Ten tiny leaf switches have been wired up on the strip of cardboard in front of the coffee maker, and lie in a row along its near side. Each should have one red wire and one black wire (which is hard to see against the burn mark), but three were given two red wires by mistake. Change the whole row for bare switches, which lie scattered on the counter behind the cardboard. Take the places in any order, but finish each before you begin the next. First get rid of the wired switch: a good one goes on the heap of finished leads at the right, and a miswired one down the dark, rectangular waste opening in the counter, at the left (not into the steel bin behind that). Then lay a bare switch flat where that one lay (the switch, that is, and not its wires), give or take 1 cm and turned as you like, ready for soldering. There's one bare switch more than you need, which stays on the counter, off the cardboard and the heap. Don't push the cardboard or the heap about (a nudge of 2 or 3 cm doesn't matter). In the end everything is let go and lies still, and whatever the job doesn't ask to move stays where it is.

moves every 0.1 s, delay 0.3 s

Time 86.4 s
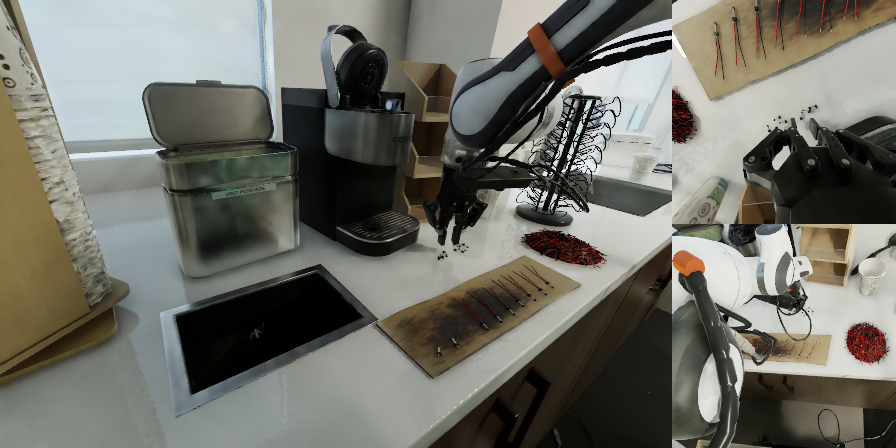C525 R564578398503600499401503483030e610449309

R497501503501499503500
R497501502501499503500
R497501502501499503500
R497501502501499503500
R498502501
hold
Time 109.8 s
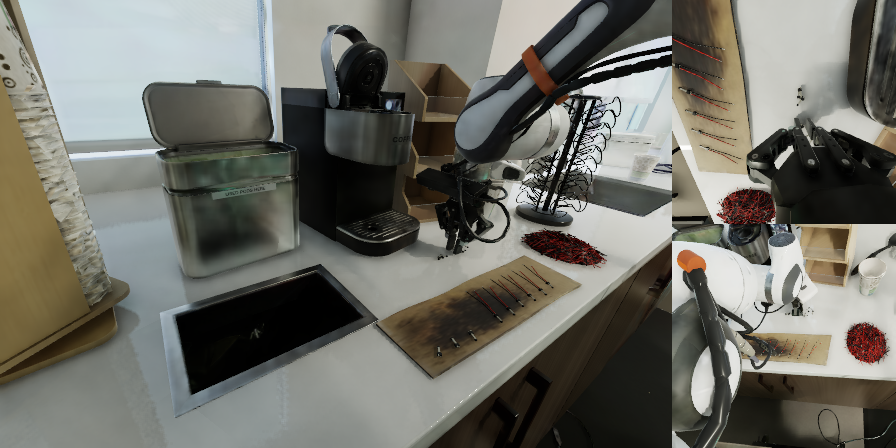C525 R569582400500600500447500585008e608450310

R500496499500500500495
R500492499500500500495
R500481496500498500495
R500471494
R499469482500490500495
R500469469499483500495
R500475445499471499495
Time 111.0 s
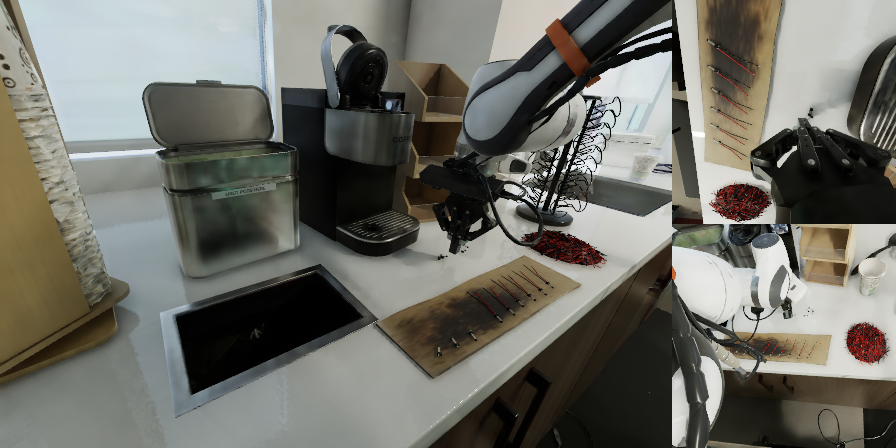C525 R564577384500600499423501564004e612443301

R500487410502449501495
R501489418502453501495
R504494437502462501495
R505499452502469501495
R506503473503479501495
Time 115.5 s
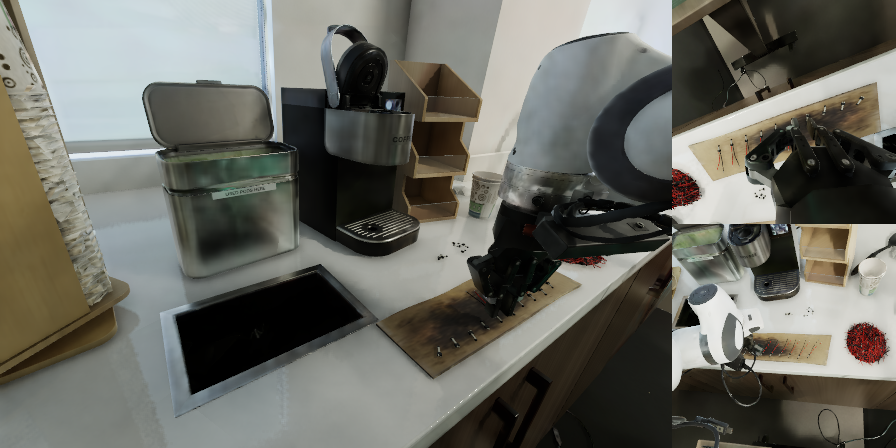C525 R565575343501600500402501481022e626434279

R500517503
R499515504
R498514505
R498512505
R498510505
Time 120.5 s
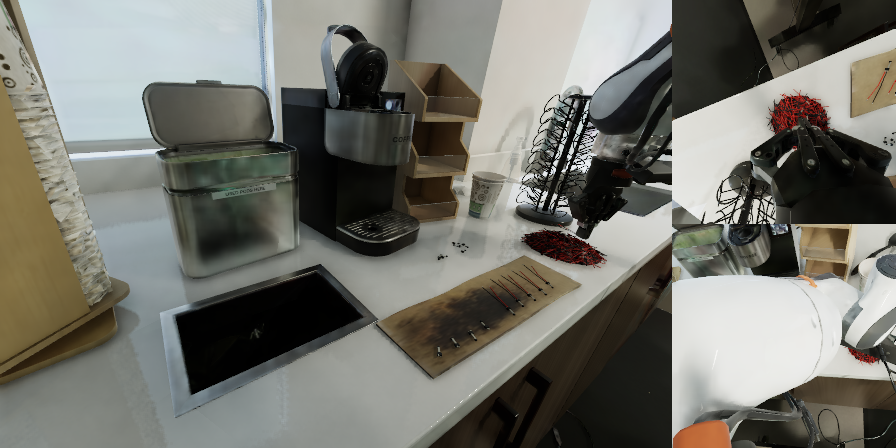C525 R639570400500600501402500480004e630440301

R500503502
R499502501
hold
hold
hold
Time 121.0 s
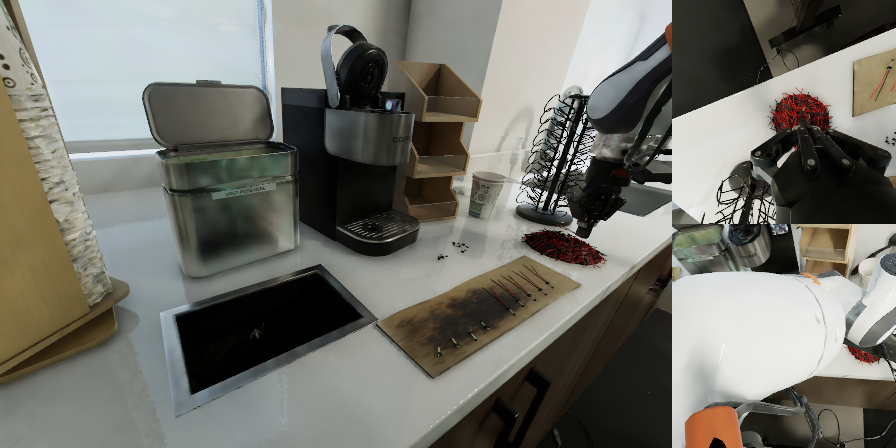C525 R639571402500600500402500480004e630441303

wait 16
R500501498
R500501498
R500500498500500500518
R500500499500500500518
R500496500500500499517
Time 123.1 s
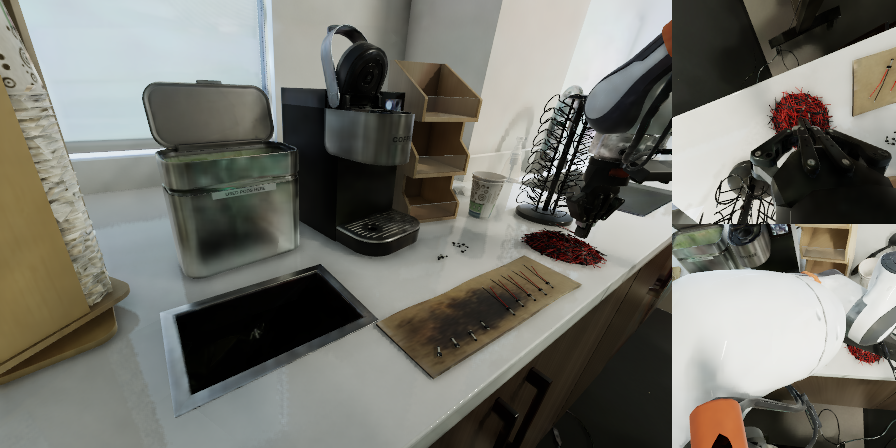C525 R639571402500600499402500480004e630441303

R500493500500500499509
R493493500500503499500
R487494499500505499500
R470496499500512499512
R455499498500517498511
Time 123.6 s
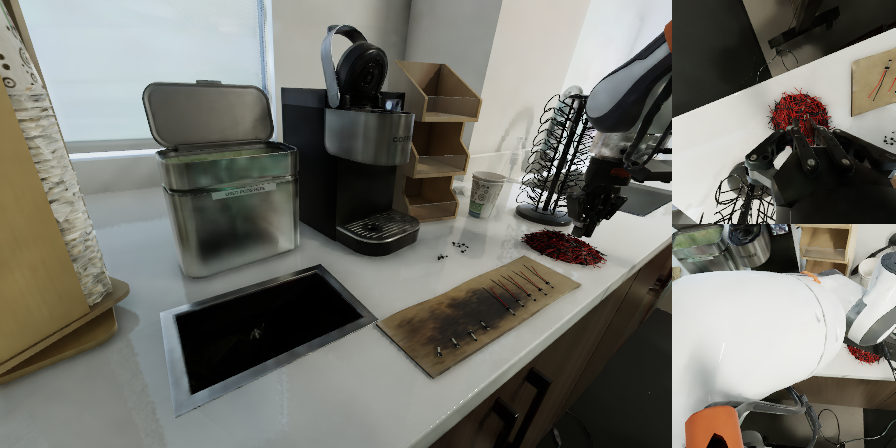C525 R639570401499600500402499480022e630440302

R436500496500524498509
R423501495500529498500
R416501495500533498500
R414501497500535498500
R415503499500535497500
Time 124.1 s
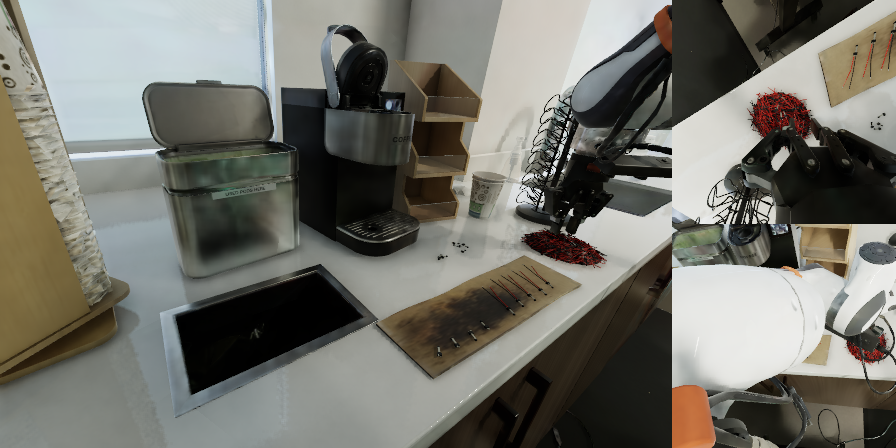C525 R621569400498600499400498502034e627440301

R416507503500535497500
R426516506500532497500
R434524508500529497500
R451531510500523497500
R464533512500518497500
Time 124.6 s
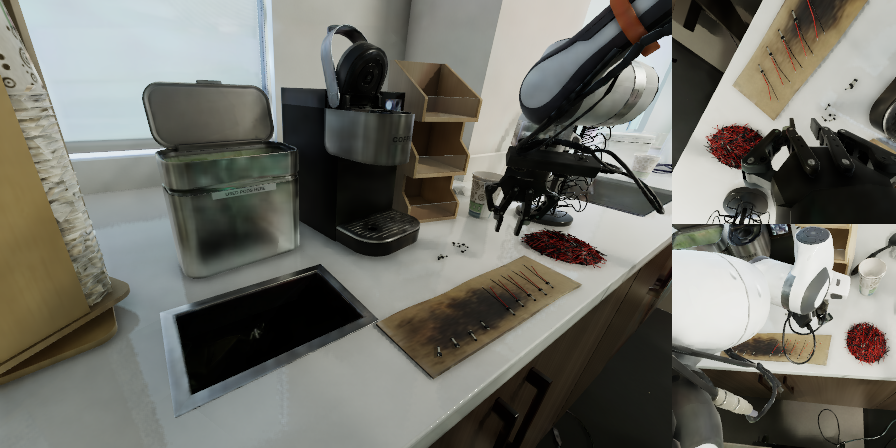C525 R587568396497600500410498543034e619441300

R479530515501511498500
R489525515502507498500
R494518515502504499500
R495513513502503499500
R495509512502502499500
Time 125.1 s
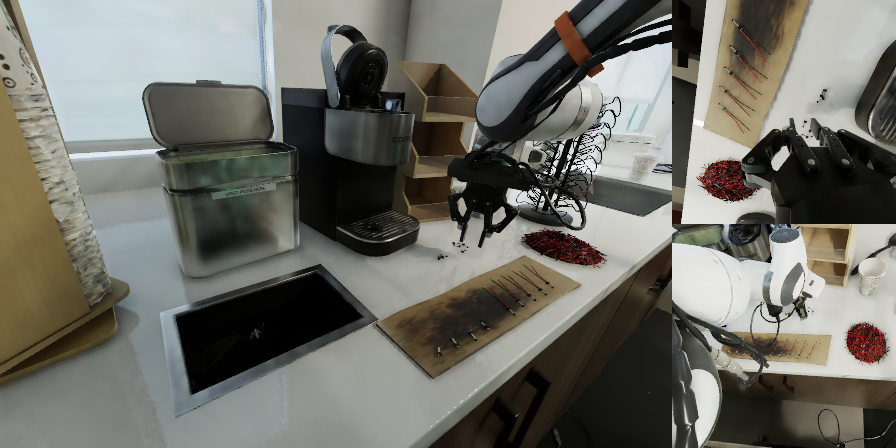C525 R575576395499600498420501559034e612445303

R495508512502502499500
R495508512
R496508511
R496508510
R497507507
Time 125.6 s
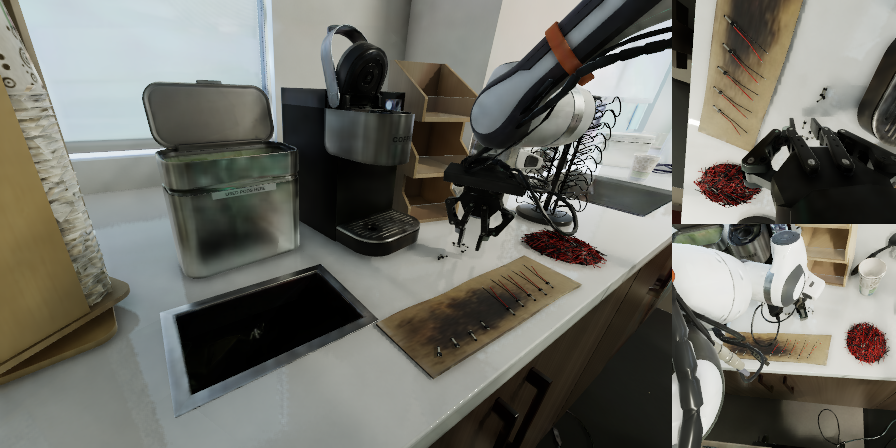C525 R574577396500600498420501560034e610446305

R498504504
R499501501
hold
R501497499
R501497499
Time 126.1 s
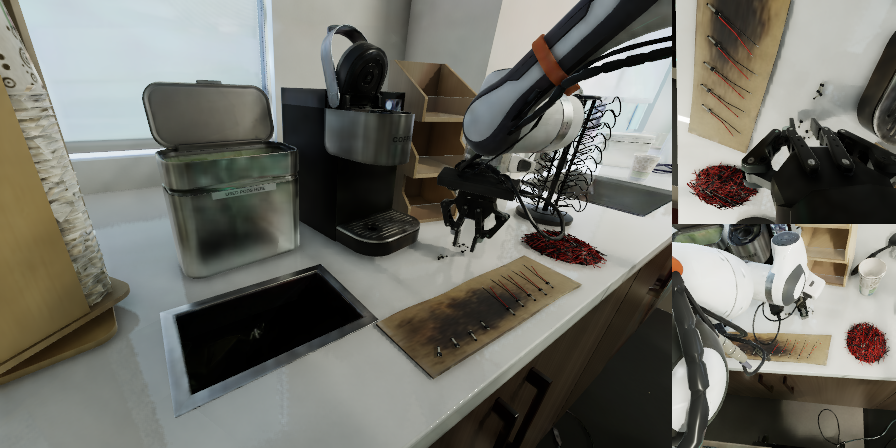C525 R573580399501600499421501561034e608448307

R501497498
R502498498
R502498498
R501498498
R501498497
R500498497
R500498497
R501498497
R501499497
R502500497
R502500497
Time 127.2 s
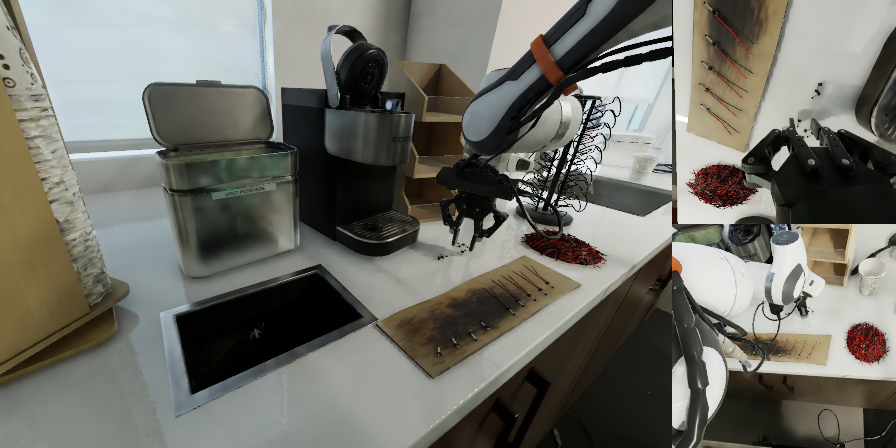C525 R573579399500600500421500561034e608448307

R501500498
hold
hold
hold
R500502499500500500492
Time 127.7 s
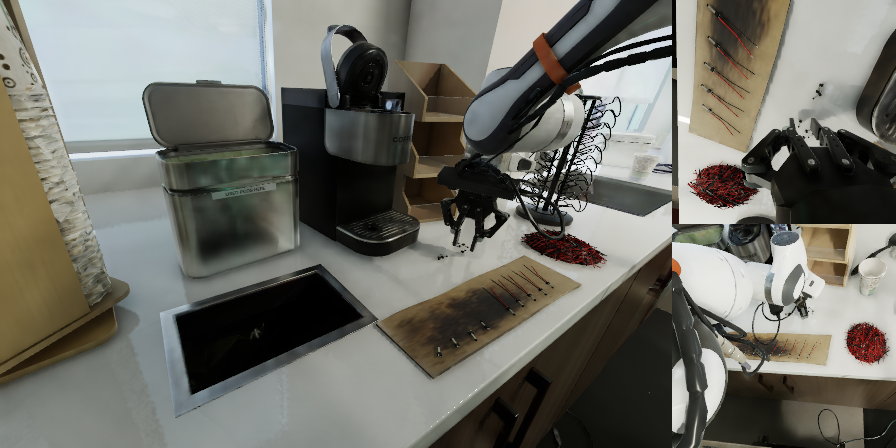C525 R573579398500600500421501562034e608448306

R500503499500500500492
R500506499500500500494
R500508500
R499508501
R498509503
R498509504
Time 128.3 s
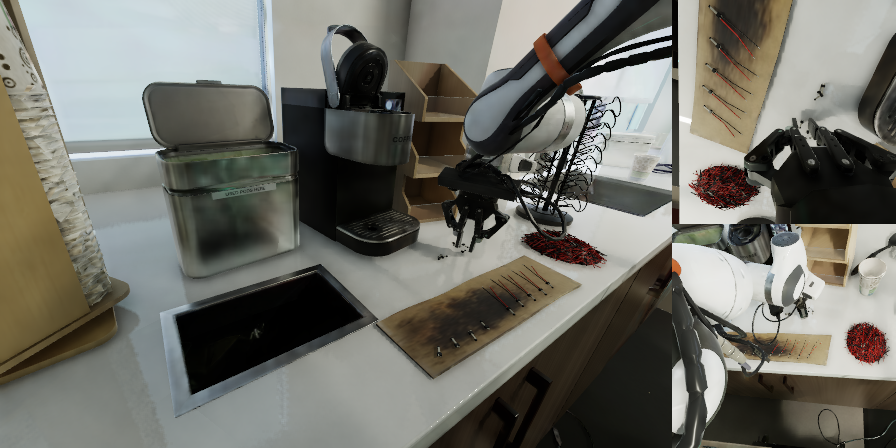C525 R574580398501600499421501562026e608448306

R497508505
R497508505
R497508506
R497508506
R497507506
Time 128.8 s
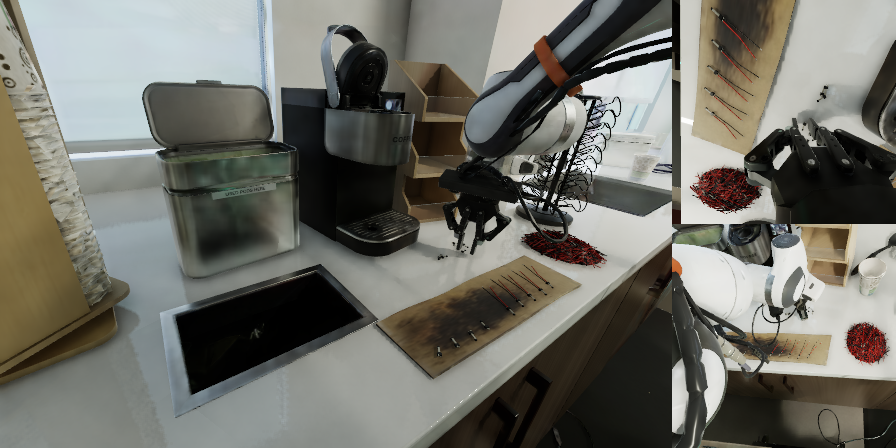C525 R574580397501600498422502562026e608448306

R497507505
R497506504
R498503503
R498501503
R499499503
R499499503
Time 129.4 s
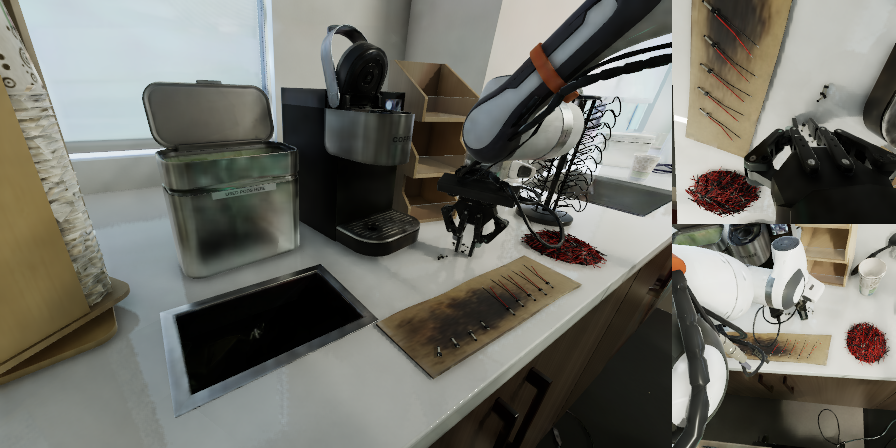C525 R574583398501600500421501562026e607448307

R500499502
hold
hold
hold
hold
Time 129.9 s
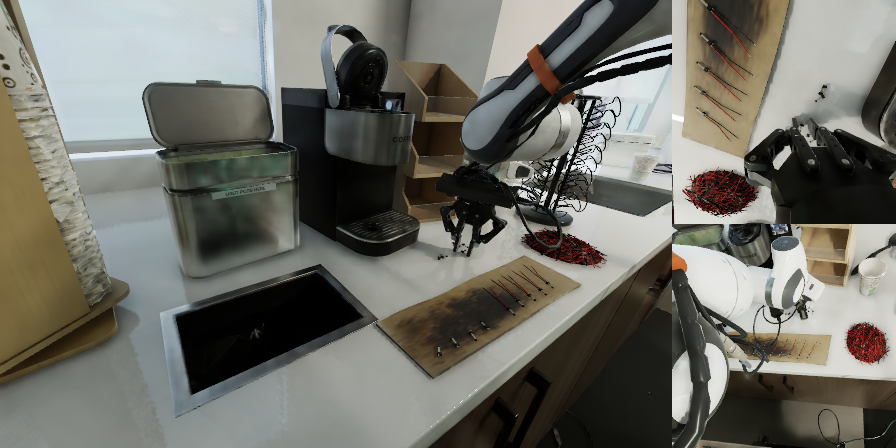C525 R573582398500600500421500562026e607449307

R501500499499500500473
R500500499499500500473
R500500499499500500477
R500499499499500500486
R500495499499500500495
R500490498499500500495
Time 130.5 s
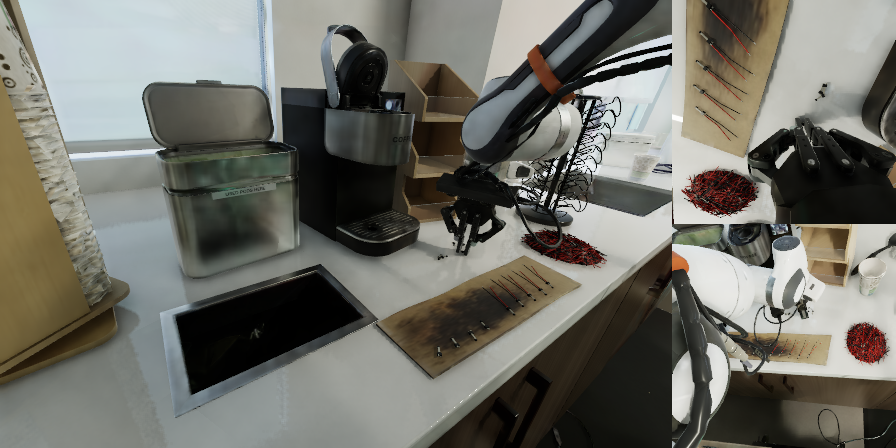C525 R573582399500600500421500562005e607449308

R500481496500499500495
R500472493500498500495
R500472479500492500495
R500474466500486499495
R499482443500478499495
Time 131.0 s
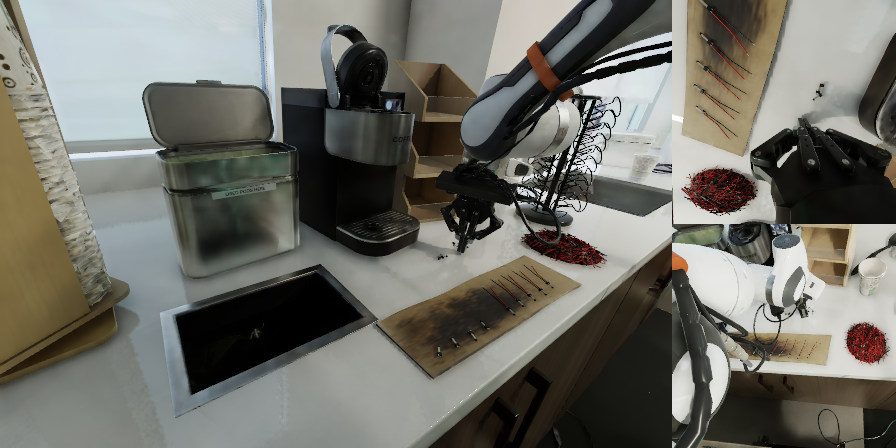C525 R573580399500600500421500561004e608448306

R498488424500471499495
R497492408500465500495
R496492401502461501495
R497493399503460502495
R498493400503460502495
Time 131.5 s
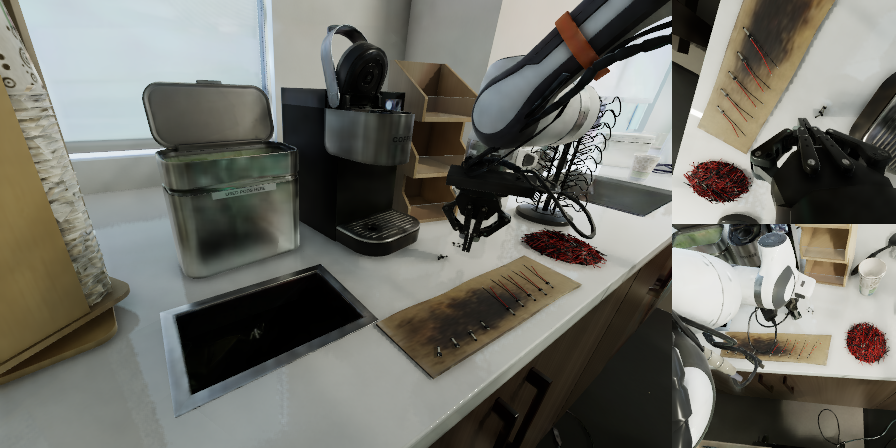C525 R570576384501600497408502538004e613442299

R500496412503465502495
R501499424503469503495
R503504446503478503495
R504509462503484502495
R505510478503491502495
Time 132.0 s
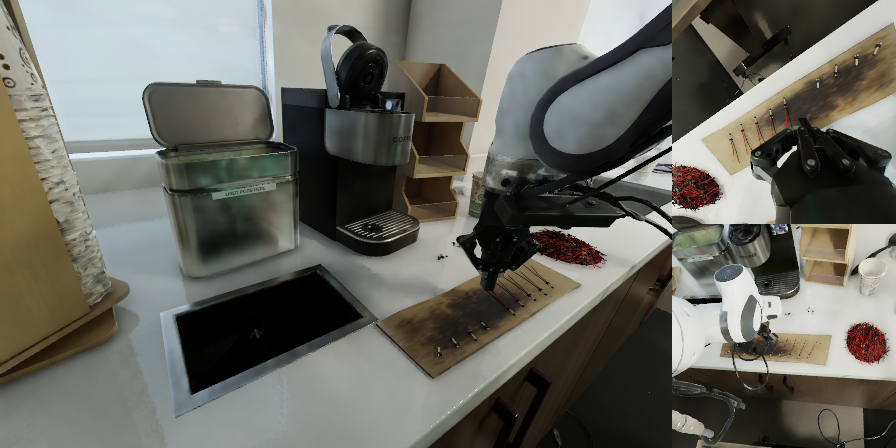C525 R566576352502600497400502493004e622436286

R504510488503494502495
R503507494503497502495
R502505496503498501495
R502504496502498501495
R502504497
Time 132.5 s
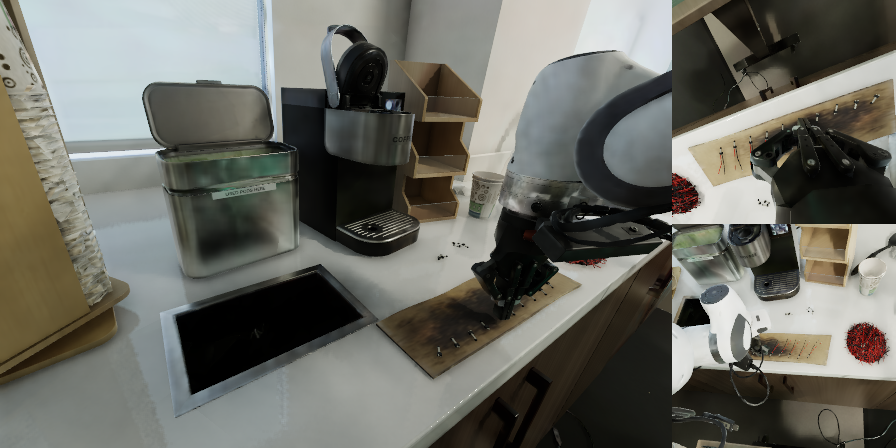C525 R566579343501600497402501480004e625434282

R501504497
R501504497
R501504497
R501504497
R501503497
